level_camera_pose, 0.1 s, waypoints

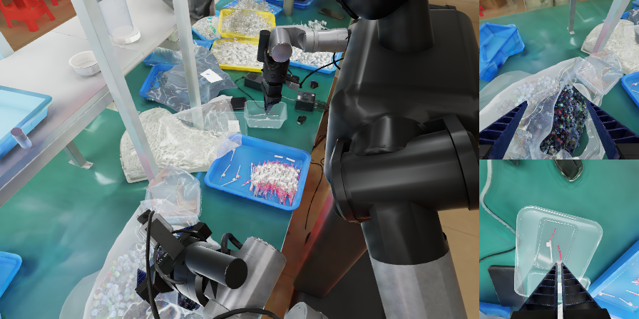R 112 752 865, -1 100 0, 21 0 -98, 8. L -166 584 230, -64 61 46, 60 2 80, 103. Camera 819, 0 77 63, 100 0 0
R528688466499600500521500402008 L459646308436561546560502580103

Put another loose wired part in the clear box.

R529696468500600500520500402000
